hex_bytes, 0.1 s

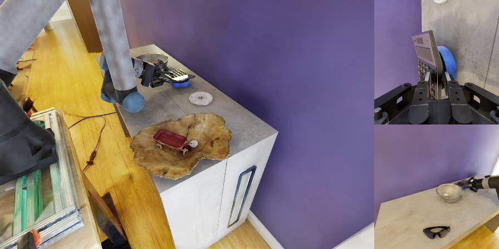R -106 392 806, 72 51 46, -43 86 -28, 20. Camera 443, -3 65 76, 100 5 0

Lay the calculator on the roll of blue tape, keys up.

8008008008008008009BF
